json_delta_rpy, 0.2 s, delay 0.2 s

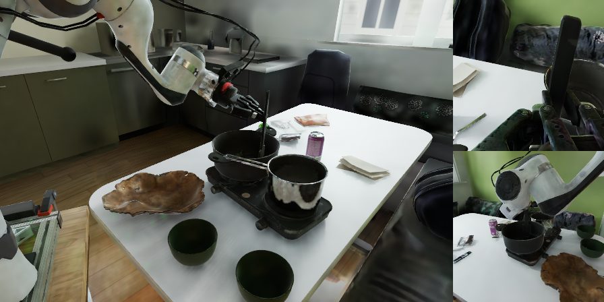R 705 207 270, 64 -66 -39, -72 -69 -2, 21. Camera 296 -521 567, 33 83 -45, 93 -37 0

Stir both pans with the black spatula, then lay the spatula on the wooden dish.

{"arm": {"position": {"x": -34.0, "y": 21.5, "z": 0.1}, "rotation": {"roll": 0.1, "pitch": -0.4, "yaw": 0.0}, "grip": 0.00}}
